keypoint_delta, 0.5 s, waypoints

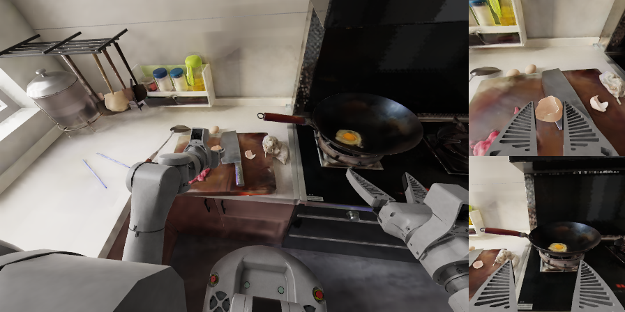R 320 422 264, 11 35 93, 99 4 -13, 119. L -123 553 497, 12 65 75, 99 0 -16, 52. Base. Head 9 50. Camera 663, -7 76 64, 100 9 0

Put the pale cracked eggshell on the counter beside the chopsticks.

R500500500 L332512569467500515474501491 B500500500
